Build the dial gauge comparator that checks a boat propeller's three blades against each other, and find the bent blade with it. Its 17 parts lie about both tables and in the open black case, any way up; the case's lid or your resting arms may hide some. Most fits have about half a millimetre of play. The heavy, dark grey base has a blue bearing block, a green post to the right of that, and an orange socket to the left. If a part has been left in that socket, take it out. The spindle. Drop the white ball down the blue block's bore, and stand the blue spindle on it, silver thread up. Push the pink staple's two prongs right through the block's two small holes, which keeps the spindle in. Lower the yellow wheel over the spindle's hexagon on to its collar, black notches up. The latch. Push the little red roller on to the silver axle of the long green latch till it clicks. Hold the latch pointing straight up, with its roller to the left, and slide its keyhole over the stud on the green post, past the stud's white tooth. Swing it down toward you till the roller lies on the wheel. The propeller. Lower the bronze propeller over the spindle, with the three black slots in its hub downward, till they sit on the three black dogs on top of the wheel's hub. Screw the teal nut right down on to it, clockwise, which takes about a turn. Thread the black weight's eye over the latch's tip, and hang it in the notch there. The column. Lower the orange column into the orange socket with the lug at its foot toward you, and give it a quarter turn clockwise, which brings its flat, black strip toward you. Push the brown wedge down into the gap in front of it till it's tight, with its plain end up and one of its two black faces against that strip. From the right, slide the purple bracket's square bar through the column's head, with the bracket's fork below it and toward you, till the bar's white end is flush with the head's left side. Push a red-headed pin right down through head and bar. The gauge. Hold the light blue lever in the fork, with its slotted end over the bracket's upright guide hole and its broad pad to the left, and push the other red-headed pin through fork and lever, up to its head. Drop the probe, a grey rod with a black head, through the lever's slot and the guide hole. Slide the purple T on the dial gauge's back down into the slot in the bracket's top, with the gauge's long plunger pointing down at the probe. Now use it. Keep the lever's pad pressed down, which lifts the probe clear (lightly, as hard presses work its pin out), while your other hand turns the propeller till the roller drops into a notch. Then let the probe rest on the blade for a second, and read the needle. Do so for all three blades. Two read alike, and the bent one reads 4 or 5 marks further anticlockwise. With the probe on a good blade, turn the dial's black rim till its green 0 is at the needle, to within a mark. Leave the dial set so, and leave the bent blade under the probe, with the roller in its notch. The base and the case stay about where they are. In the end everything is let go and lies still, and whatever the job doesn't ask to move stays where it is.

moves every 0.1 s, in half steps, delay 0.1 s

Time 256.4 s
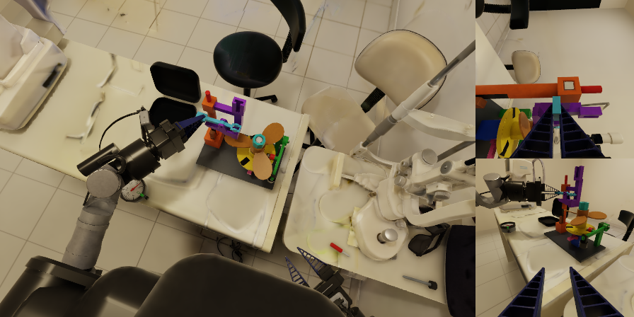C572 R532661242442511580581496559037e595597152 L477644328575501566502400500010e403652221

R468506547491506490500
R462522578485510484500
R464526598486508481500
R469530603487508483500
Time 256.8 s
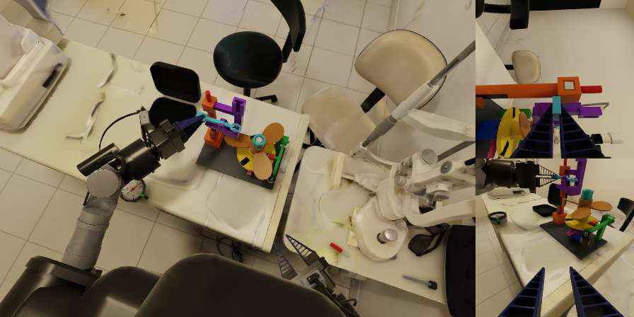C572 R525666252448526581583493555037e589607149 L477644328575501566502400500010e403652221

R483538599481508478500
R493544592476506474500
R509542568471502471500
R520538546468500470500
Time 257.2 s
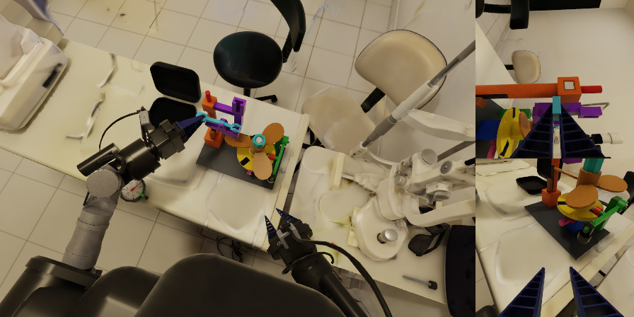C572 R523677270458549577584489553037e576635155 L477644328575501566502400500010e403652221

R529536527466498470500
R530534518467496472500
R541532505466494470500
R546528495466492470500
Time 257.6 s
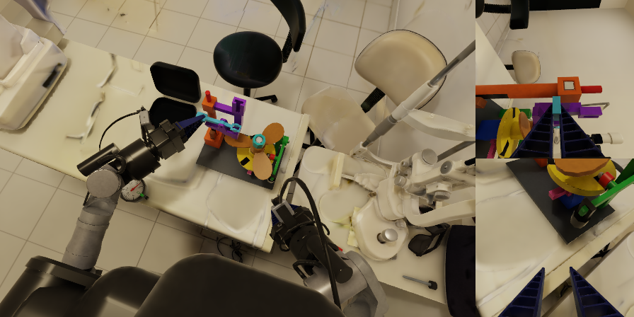C572 R529685273470574560580485558037e578644176 L477644328575501566502400500010e403652221

R560518478467488472500
R571510465465486473500
R587502454466484470500
R591496447467482472500
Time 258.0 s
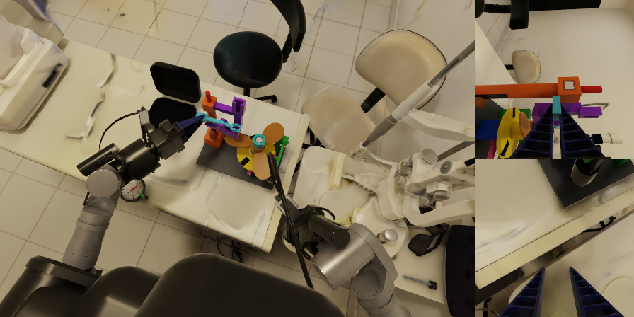C572 R542690266483592535571487569037e586640192 L477644328575501566502400500010e403652221

R595494439467482474500e565422529
R594494437467482474500e564414525
R586496444470484475500
R571496450473486479500
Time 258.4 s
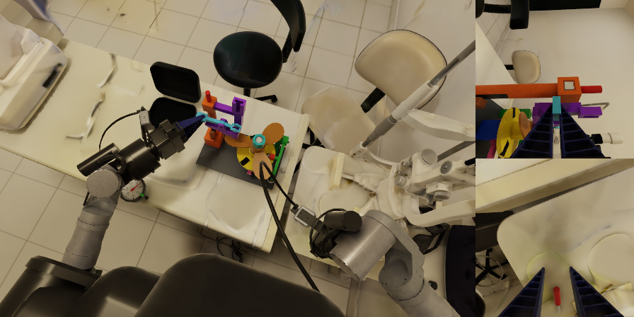C572 R561689253498599510558493581037e597626197 L477644328575501566502400500010e403652221

R554496463481490485500e525448516
R540498472486492487500e525446514
R532498480489494491500
R524500483490496493500
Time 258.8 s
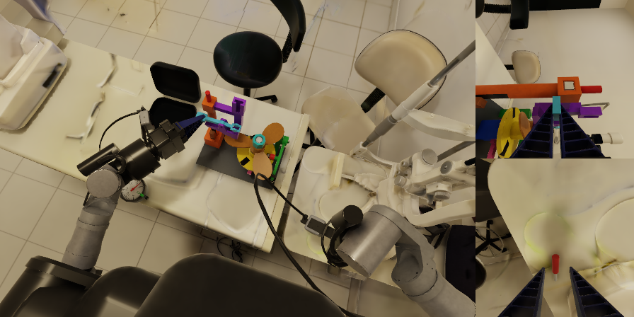C572 R571688245508600497552498586037e601617199 L477644328575501566502400500010e403652221

R516500491494498495500
R504500499e508480506
Re508480506
hold
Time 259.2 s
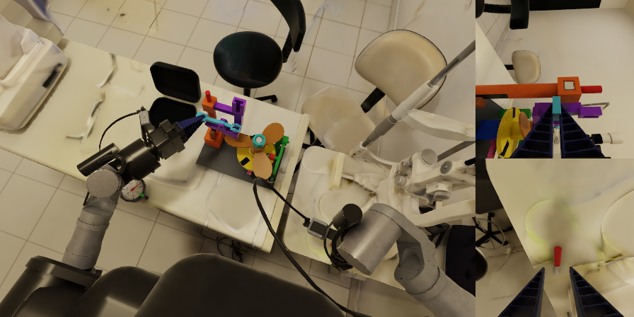C572 R573688243511599493550500586037e602615200 L477644328575501566502400500010e403652221

hold
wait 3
R500512500500506500500
R502526499500512500500
R503530495500508500500e504490505
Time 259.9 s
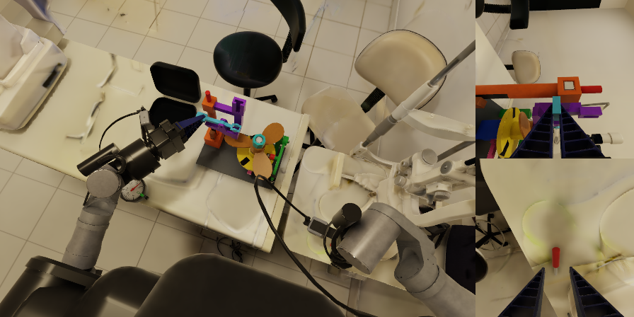C572 R574690244511599494553500585037e603614201 L477644328575501566502400500010e403652221

R503526495e506480507
R505518496
R504518499
R502510499500500500463
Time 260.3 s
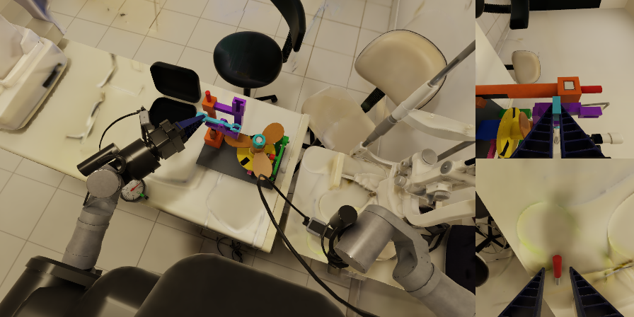C572 R574694243510599493555500584037e603613201 L477644328575501566502400500010e403652221

R499506496498500501463e502492506
R499502498498500501477e502492506
R502500499500500500489
R502500499500500500489
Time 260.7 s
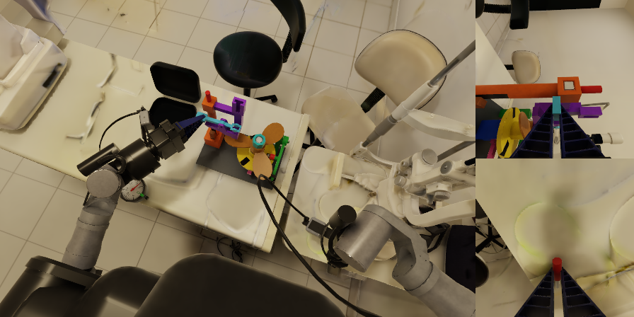C572 R574695243510599493555500584012e603612202 L477644328575501566502400500010e403652221

R501500498500500500489
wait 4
R499482502
R499466504
R502470522509498495490
R503486532512496492490e503480516
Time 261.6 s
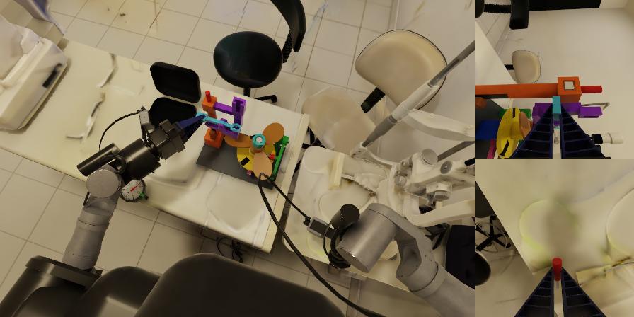C572 R574692244511599494555500584012e603611202 L477644328575501566502400500010e403652221

R502498564525492486490e497492524
R506502594538488481490
R494500602541484484490
R492498600539484484490
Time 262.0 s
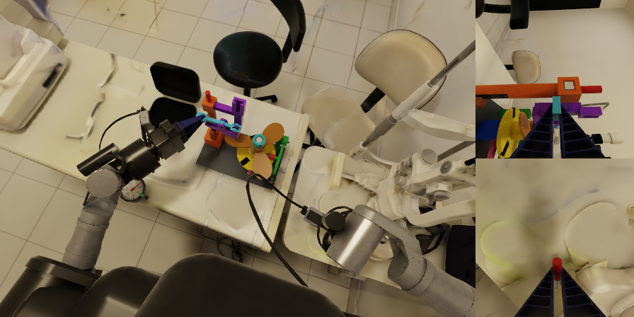C572 R575691259521597515548476584012e603611206 L477644328575501566502400500010e403652221

R481486599542484488490
R472480596541484492490
R459468589541482497490
R450462585541480498490
